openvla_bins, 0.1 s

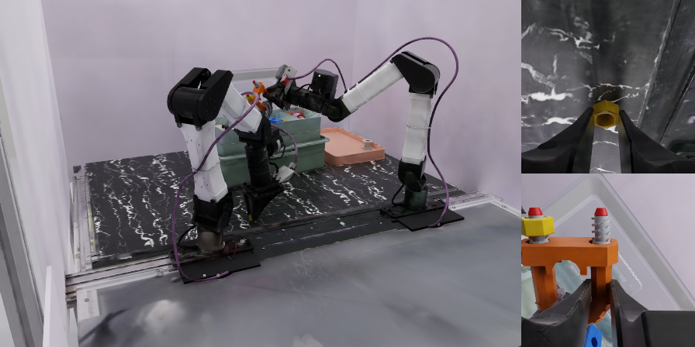R 21 -258 1425, -89 -33 30, 40 -89 21, 17. L -17 112 1242, 15 89 42, 45 32 -84, 21. Camera 583, 0 -93 -37

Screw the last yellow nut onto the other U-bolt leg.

128 128 128 128 128 128 0 129 117 127 131 109 114 0
